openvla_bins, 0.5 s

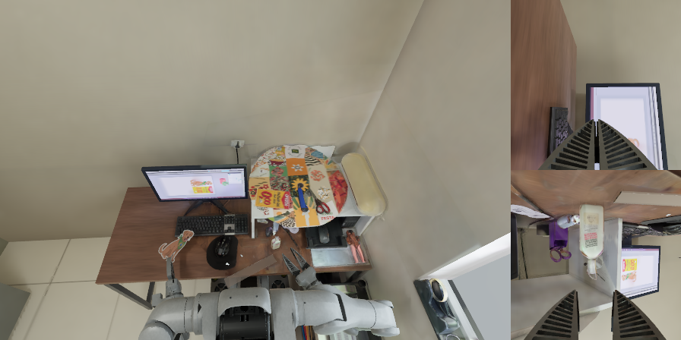R 169 429 1258, -54 -64 54, -84 43 -34, 46. L -441 463 1256, -32 -71 63, 0 -66 -75, 1. Camera 1398, -1 -63 -77

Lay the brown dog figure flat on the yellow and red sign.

128 128 128 128 128 128 101 182 80 119 125 145 148 0
